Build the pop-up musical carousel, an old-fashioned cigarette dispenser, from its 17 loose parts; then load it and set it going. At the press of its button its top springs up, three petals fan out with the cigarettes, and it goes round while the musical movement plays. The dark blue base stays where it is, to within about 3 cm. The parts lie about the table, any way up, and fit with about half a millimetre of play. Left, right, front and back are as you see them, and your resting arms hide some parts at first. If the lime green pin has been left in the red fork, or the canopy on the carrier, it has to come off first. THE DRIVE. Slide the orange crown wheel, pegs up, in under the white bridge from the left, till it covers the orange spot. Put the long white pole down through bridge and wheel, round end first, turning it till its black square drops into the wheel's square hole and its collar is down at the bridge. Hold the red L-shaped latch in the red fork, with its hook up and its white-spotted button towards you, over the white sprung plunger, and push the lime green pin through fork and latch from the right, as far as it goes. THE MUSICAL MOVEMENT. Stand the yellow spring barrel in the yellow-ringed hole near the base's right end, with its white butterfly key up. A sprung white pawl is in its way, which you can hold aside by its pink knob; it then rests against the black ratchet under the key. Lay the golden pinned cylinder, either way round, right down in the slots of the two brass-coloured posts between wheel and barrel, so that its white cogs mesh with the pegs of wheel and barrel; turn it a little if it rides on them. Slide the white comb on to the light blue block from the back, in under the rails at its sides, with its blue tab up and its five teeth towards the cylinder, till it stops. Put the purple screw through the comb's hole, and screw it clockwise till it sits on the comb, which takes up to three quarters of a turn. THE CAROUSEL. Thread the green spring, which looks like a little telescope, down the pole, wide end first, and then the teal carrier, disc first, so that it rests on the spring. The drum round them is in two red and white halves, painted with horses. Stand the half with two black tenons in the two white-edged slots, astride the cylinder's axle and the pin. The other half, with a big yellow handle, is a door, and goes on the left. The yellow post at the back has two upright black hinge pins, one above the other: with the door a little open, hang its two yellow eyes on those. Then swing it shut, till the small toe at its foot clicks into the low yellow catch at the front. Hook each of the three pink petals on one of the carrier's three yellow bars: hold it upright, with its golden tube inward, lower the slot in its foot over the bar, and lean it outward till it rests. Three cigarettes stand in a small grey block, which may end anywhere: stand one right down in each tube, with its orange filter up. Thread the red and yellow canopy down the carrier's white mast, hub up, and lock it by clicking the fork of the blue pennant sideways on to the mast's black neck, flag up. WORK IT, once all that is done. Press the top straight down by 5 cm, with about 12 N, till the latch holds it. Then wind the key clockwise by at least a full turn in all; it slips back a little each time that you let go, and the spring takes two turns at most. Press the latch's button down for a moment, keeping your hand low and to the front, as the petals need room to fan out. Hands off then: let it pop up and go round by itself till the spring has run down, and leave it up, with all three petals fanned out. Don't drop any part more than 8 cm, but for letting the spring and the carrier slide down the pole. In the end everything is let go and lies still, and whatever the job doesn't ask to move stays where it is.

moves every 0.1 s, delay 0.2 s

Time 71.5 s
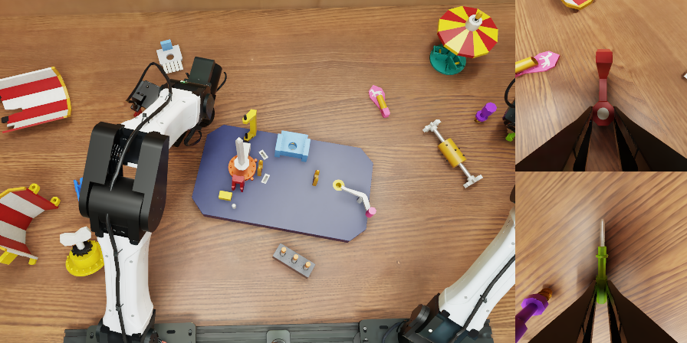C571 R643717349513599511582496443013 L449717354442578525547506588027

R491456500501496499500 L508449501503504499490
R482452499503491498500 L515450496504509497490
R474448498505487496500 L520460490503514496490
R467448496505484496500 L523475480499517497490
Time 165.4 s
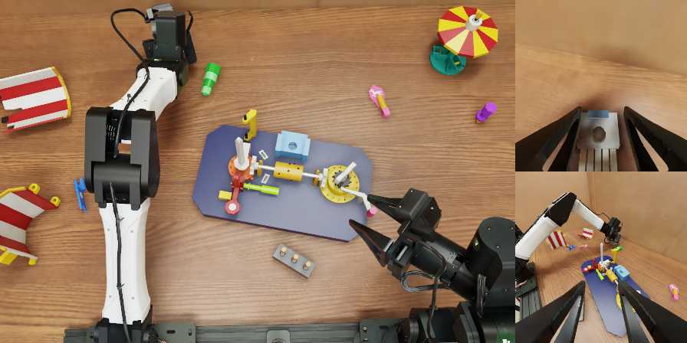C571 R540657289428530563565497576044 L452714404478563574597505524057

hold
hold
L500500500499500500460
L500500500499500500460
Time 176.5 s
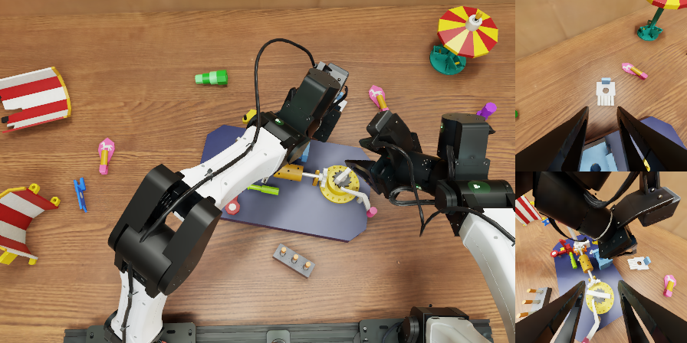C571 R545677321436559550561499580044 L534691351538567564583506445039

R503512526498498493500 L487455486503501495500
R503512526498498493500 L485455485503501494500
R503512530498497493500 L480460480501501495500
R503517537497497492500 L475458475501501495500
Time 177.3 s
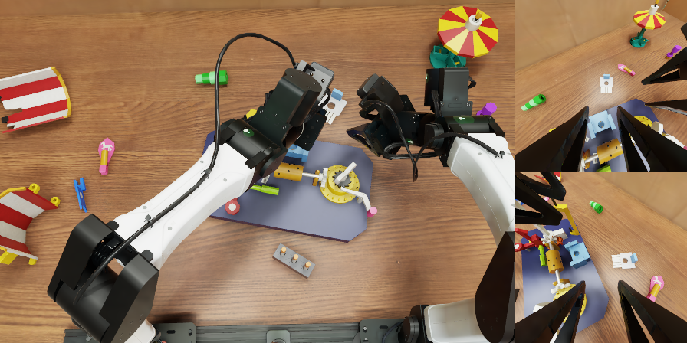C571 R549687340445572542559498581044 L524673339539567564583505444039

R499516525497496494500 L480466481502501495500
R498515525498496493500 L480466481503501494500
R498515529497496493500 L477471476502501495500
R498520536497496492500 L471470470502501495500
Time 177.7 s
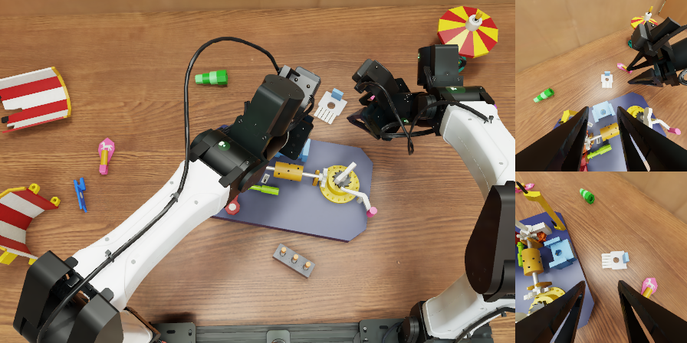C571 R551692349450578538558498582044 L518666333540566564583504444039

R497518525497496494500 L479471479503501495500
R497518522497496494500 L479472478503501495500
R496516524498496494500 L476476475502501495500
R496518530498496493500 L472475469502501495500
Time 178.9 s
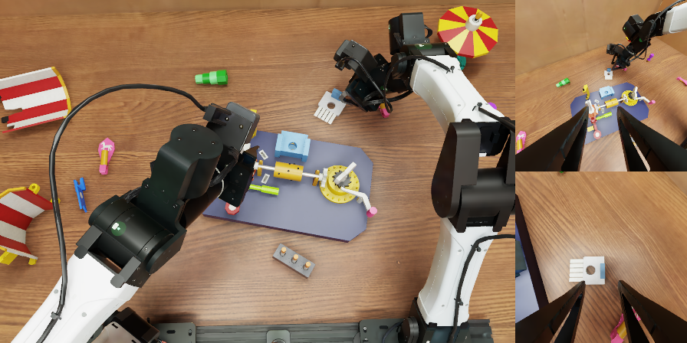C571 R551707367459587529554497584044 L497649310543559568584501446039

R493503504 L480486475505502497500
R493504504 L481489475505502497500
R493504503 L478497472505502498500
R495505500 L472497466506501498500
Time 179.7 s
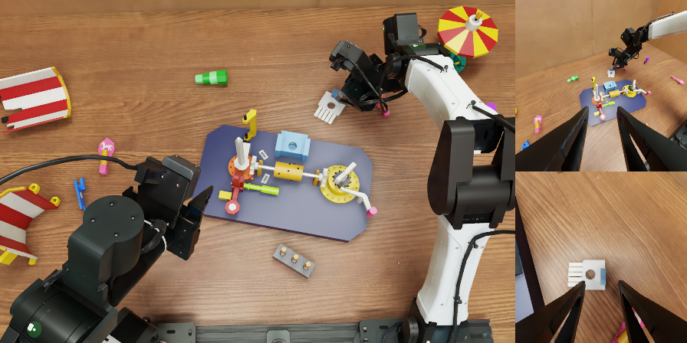C571 R549708368459586529553496585044 L480644293544550575586502448039

L483501474507503498500
L488504478506504499500
L492508480504505500500
L494509479504505500500
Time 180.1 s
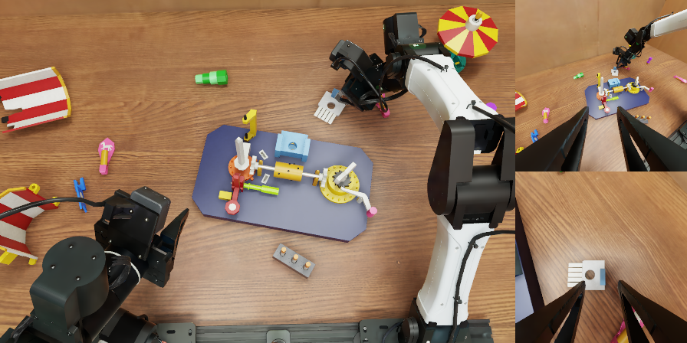C571 R549708368459586530553496585044 L472646285542546579587503452039

L497506481505506500500
L499505483505507500500
L503503485505508500500
L509501485506511499500
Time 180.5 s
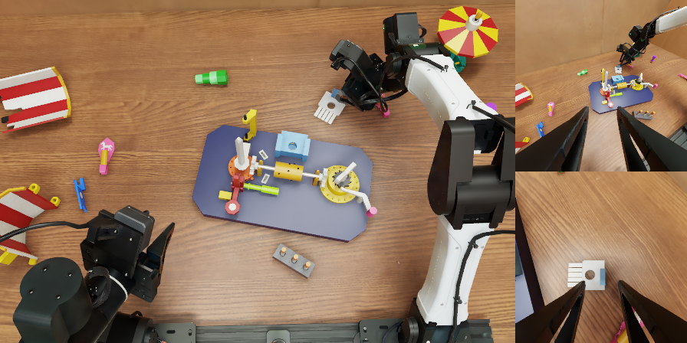C571 R549708368459586530553496585044 L466650282537546581590504456039

L511499485506512499500
L511498487507512500500
L515493490510513501500
L515486493513515502500
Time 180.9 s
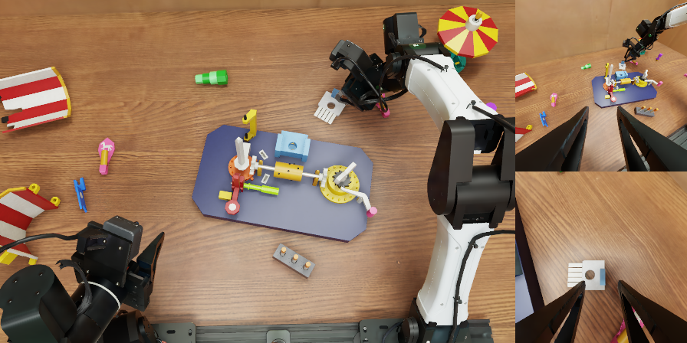C571 R549708368459586530553496585044 L463655278535549580592500460039

L514484494512514502500
L511481498514512504500
L509479501516512506500
L509480501516510507500
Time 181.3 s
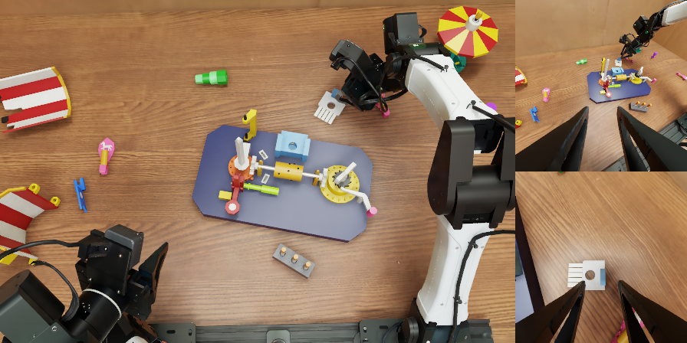C571 R549708368459586530553496585044 L465656276540549577590495456039

L507481501514508506500
L506483501512506505500
L505488501509504502500
L502493501505502500500
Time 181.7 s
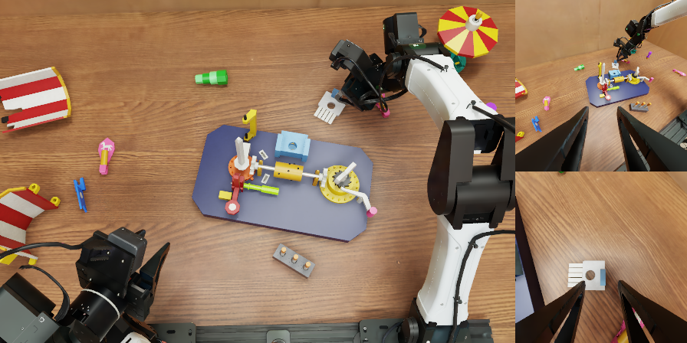C571 R549708368459586530553496585044 L466653276543544579586505450039

L501497500
hold
hold
hold
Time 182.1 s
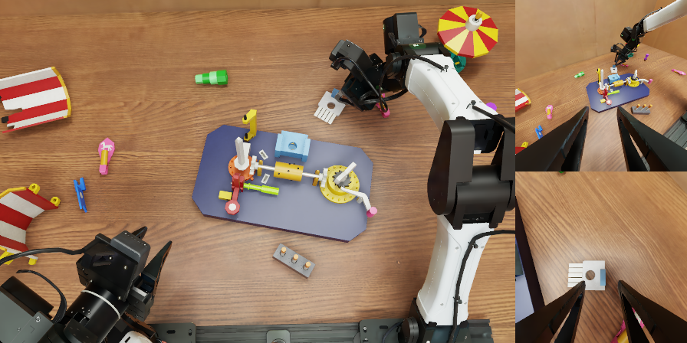C571 R549708368459586530553496585044 L467651277545540580585509448039

L500501499498498498500
hold
hold
hold
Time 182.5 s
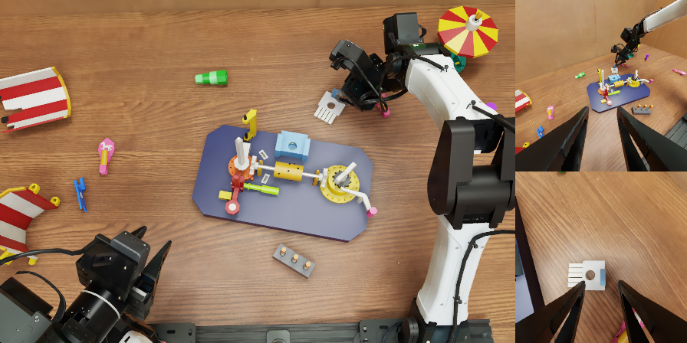C571 R549708368459586530553496585044 L467651277545540580585508448039

hold
R499507501
R499511503499501500500
R498513502
R497513502
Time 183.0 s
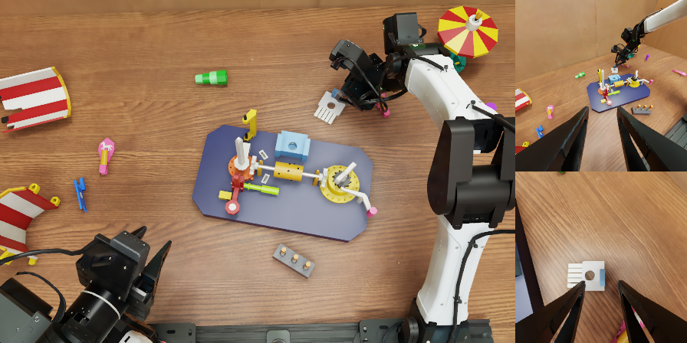C571 R549709369459586530553496585044 L467651277545540580585508449039

R496509503
R496508503
R497507502
R497507502
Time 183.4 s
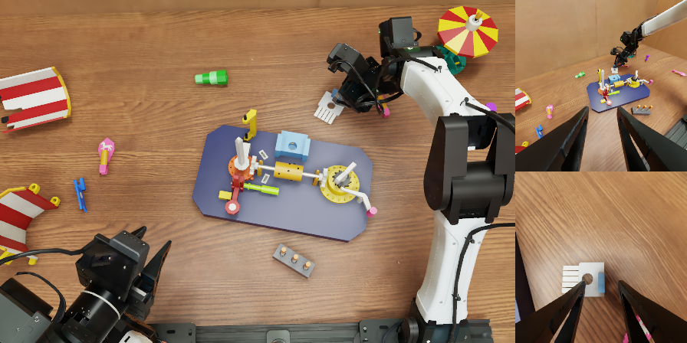C571 R548713370459586529553497585044 L467651277544540580586507449039

R497507503
R497506502
R498504501
hold
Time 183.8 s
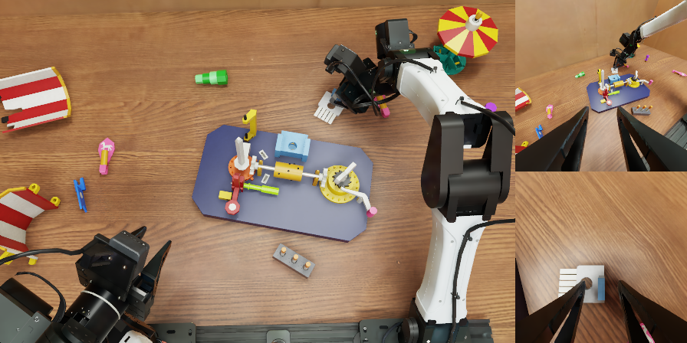C571 R547715370458586529553498585044 L467651277544540580586507449039

hold
hold
hold
hold
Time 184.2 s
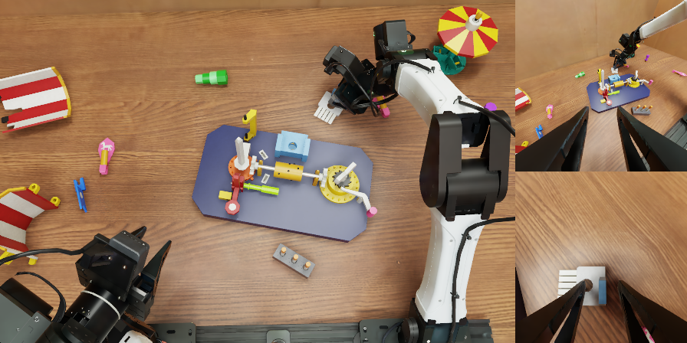C571 R547715370458586529553498585044 L467651277544540580586507449039

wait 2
R502500501500501499460
R501500501500501499460
R501500500500501499479
R501501500500501500493
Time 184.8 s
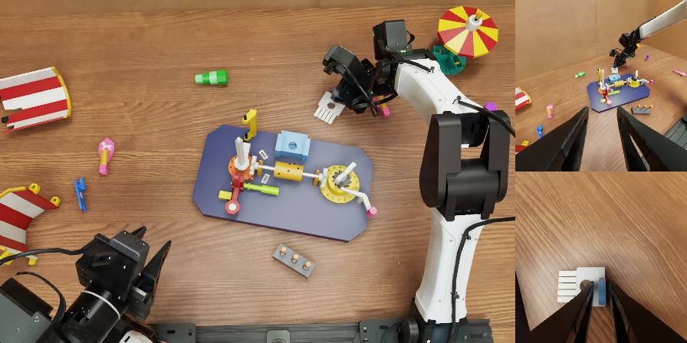C571 R547715371459586529554497584007 L467651277544540580586507449039

R501501499500500500493
R500501498500500500493
R500501498
R500501498
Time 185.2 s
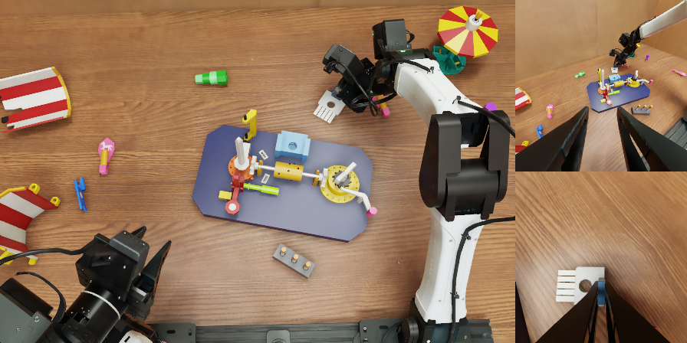C571 R547715371459586530554496584008 L467651277544540580586507449039

R500501497
R500501497
R500501497
R500501497
R500501497
R500500498
R500500498
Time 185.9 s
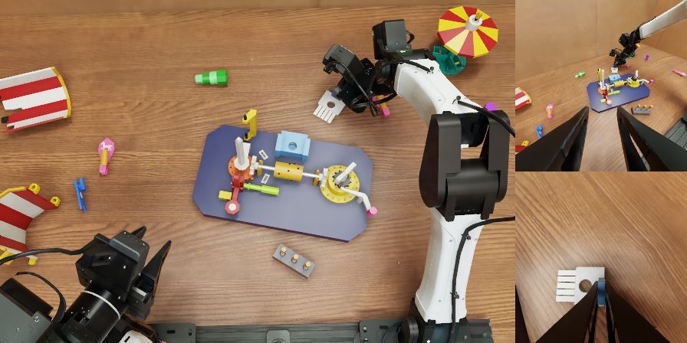C571 R547715371459586530554496584008 L467651277544540580586507449039

R500500498
R500500498
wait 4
R500494498
R500488498
R500479499
R500470502
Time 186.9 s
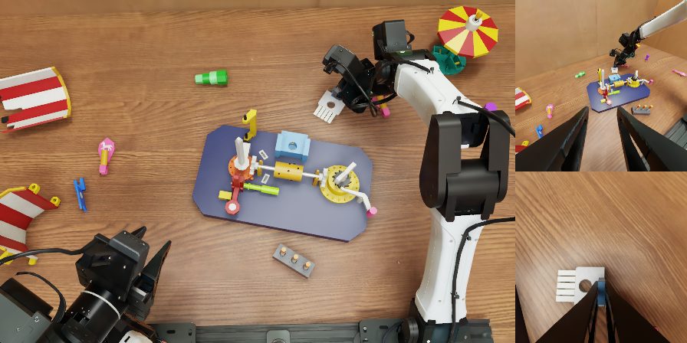C571 R547715370459587529554497584008 L467651277544540580586507449039

R493458503505497500493
R485445505510493499493
R474440504516488499493
R468440503520485498493
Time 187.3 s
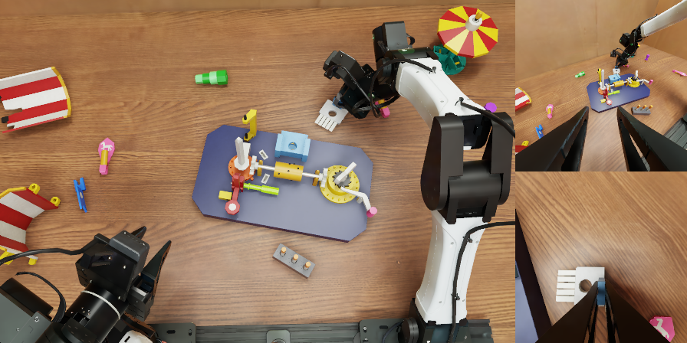C571 R546713364460589521553504585008 L467651277544540580586507449039

R474452501518486498493
R475465493515486497493
R475474490514485496493
R479477492512487497493
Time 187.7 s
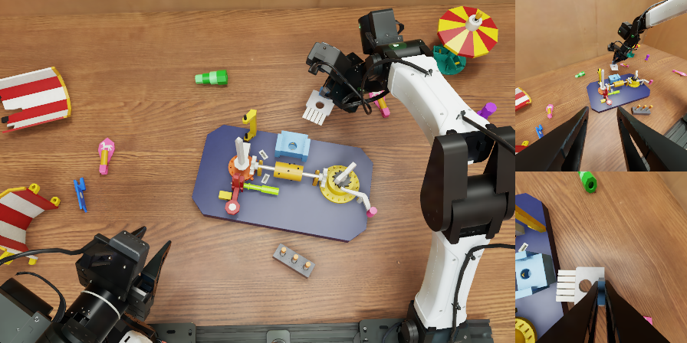C571 R536699362457586528541490591008 L467651277544540580586507449039

R480475495512488498493
R482474496513489498493
R483476496512490498493
R483478496511490498493
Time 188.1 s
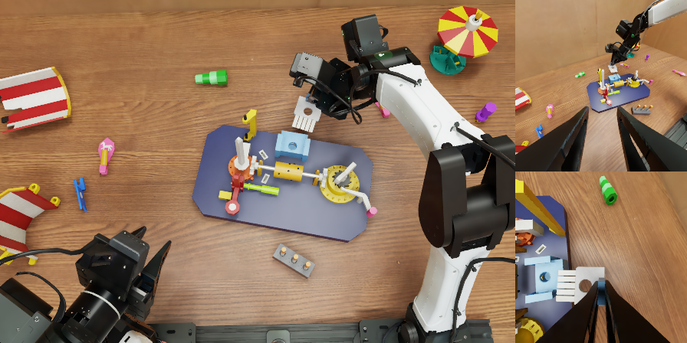C571 R529697357456585529529483594008 L467651277544540580586507449039

R488486501510493499493
R493493504509495499493
R498495504506497499493
R499495505505498500493
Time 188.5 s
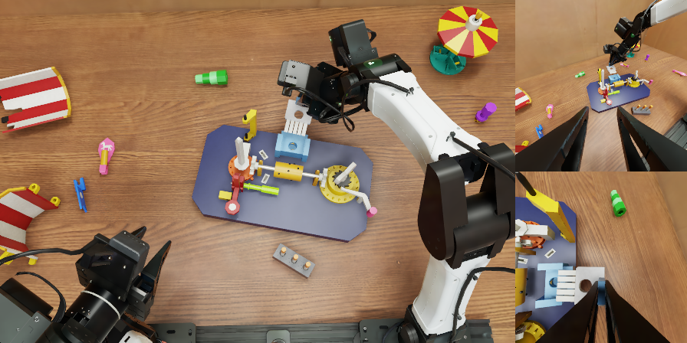C571 R524696355455584530521477595008 L467651277544540580586507449039

R499495507506498500493
R499497507505498500493
R499498506505498500493
R498498507505498500493
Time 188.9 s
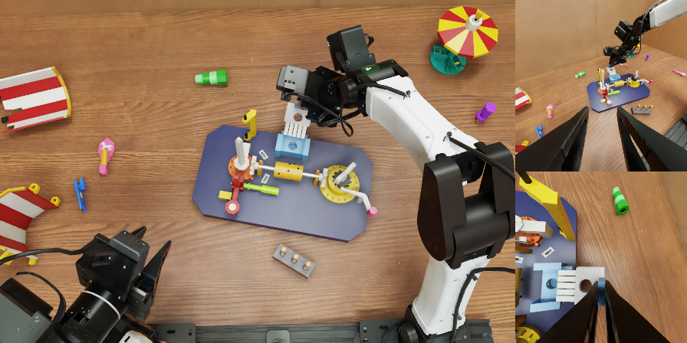C571 R524698355455584530520476595008 L467651277544540580586507449039

R499499506504499500493
R499497506504499500492
R499496506503499500493
R499494506503499500493
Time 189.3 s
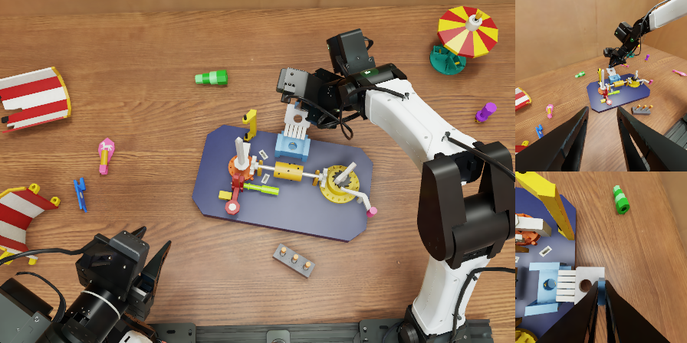C571 R524700355455584532520475595008 L467651277544540580586507449039

R498494507503499500493
R498494507503499500493
R498493507503499500492
R498493507503499500493
R498493506503499500493
R498493506503499501492
R498494506
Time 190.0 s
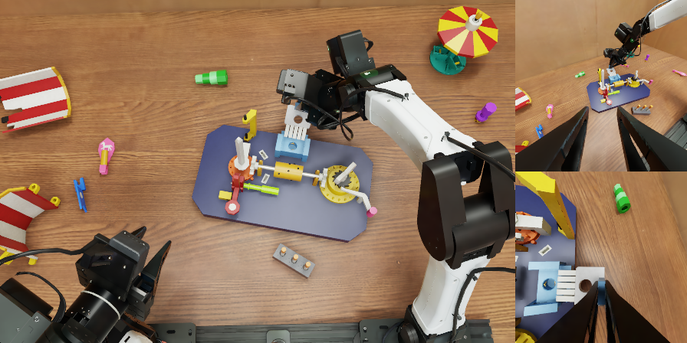C571 R525700355455584532520474595008 L467651277544540580586507449039

R499496504
R499497503
hold
hold
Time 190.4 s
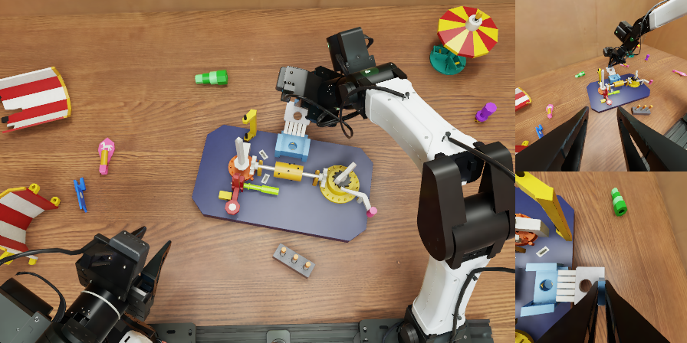C571 R524698356455583533519473594008 L467651277544540580586507449039

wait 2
R501503501
R502506502
R504509501
R505512500
R503512497
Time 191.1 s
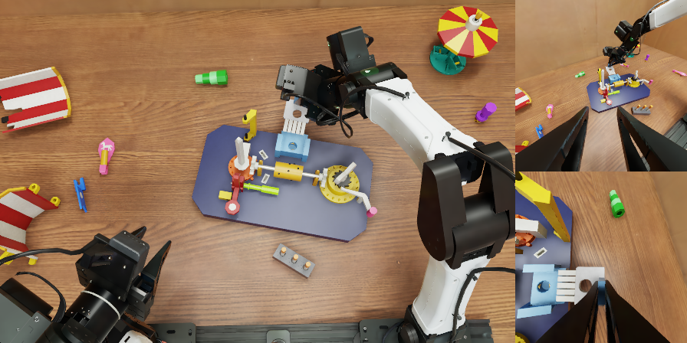C571 R524698357454582535519470594008 L467651277544540580586507449039

R501513494497500500492
R501513493496500499492
R502514491496500499492
R504515491495501499492
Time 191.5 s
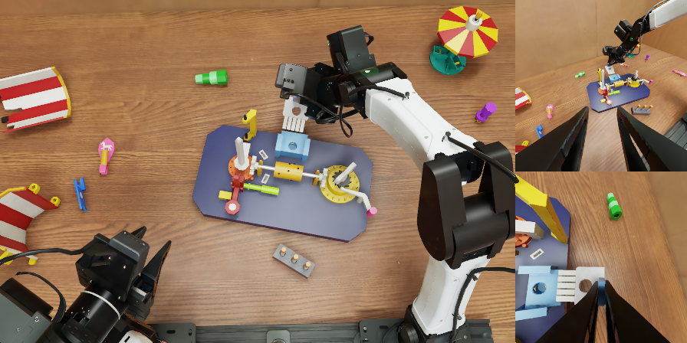C571 R524697358454581536519469593008 L467651277544540580586507449039

R504515491495501499492
R504515491495500499493
R504515491495500499492
R504515491495500499492
R504514492495501499492
R503512493496501499493
R502509495
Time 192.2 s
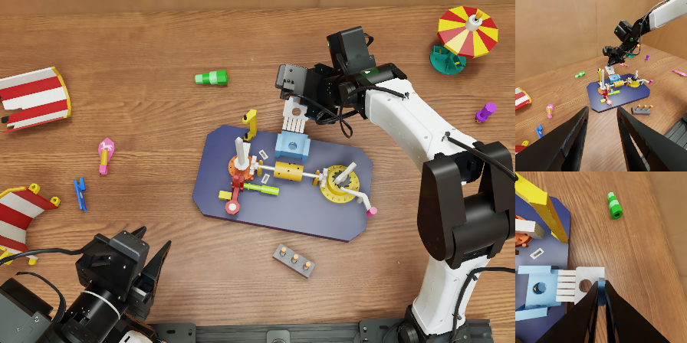C571 R524698357454582535519470594008 L467651277544540580586507449039

R501505497
R501502499
hold
hold
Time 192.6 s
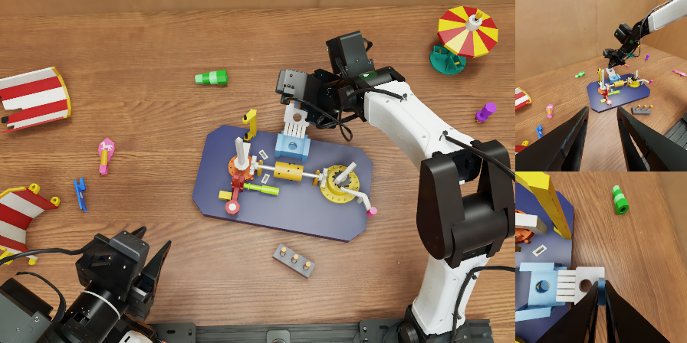C571 R524700356455583534518472594008 L467651277544540580586507449039

R499500496
R499500493499499500492
R499499494
R497495495
R496494493
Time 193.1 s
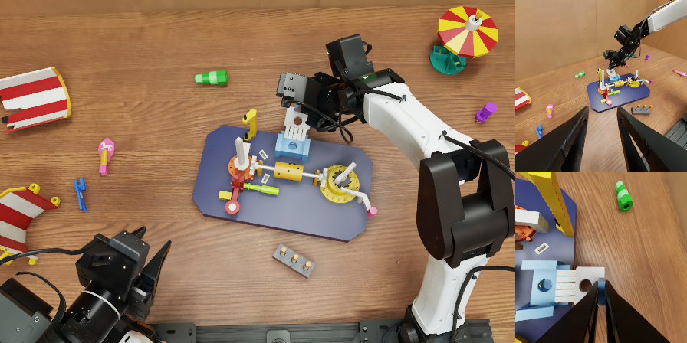C571 R525702355455584532518474595008 L467651277544540580586507449039

R496492493
R495492490501499500492
R495493489
R494493489
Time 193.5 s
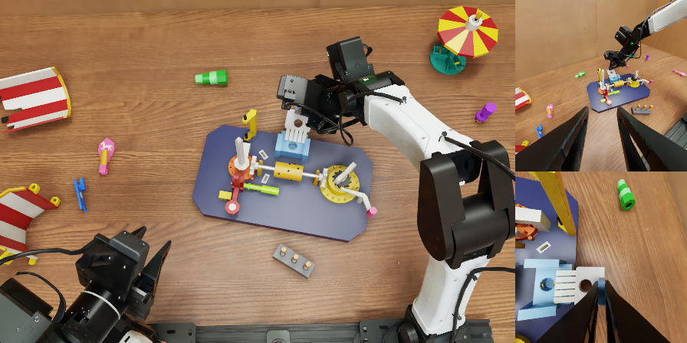C571 R525703353455584531518474595008 L467651277544540580586507449039

R495492492
R495493493
R495493494
R495493493
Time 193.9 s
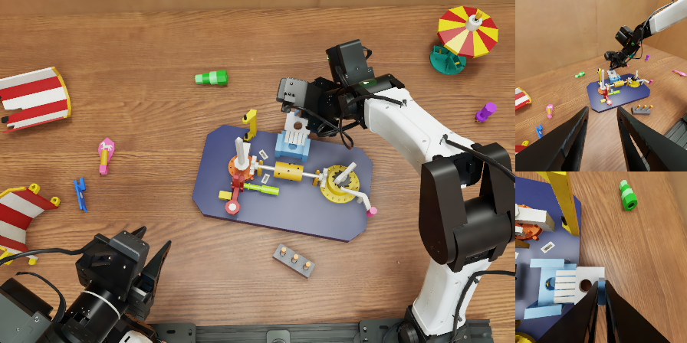C571 R525703352455584532518474595008 L467651277544540580586507449039

R495493493
R495493493
R495493494
R495493495
R495495496
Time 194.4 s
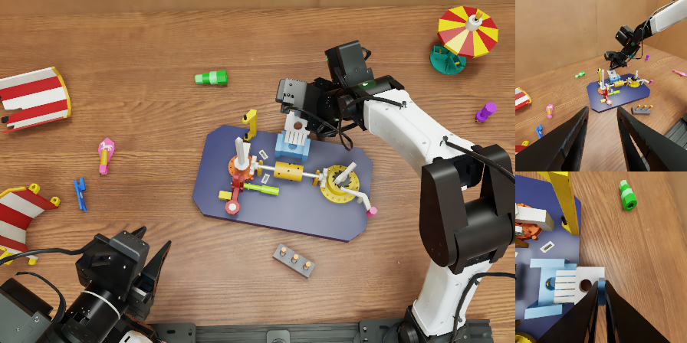C571 R524702352456584533518472594008 L467651277544540580586507449039

R497497499
R502496505
R503496507
R503496506
